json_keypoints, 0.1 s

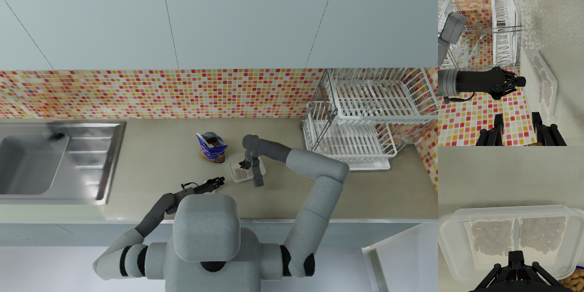R 471 -145 50, 13 5 -99, -28 96 1, 0. L 385 -19 80, 43 -90 -7, -2 7 -100, 37. Camera -120 -24 1184, 54 1 -84, 0 -100 -1
{"right": {"points": [455.2, -150.1, 169.2, 473.7, -154.2, 50.3, 468.1, -135.0, 50.5]}, "left": {"points": [332.8, 88.9, 88.3, 384.1, -17.2, 51.7, 385.1, -20.9, 108.7]}}

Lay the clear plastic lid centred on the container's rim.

{"right": {"points": [455.4, -151.1, 166.4, 473.8, -155.6, 47.5, 468.2, -136.4, 47.6]}, "left": {"points": [329.0, 95.5, 93.1, 380.4, -10.3, 52.7, 381.6, -14.5, 117.3]}}
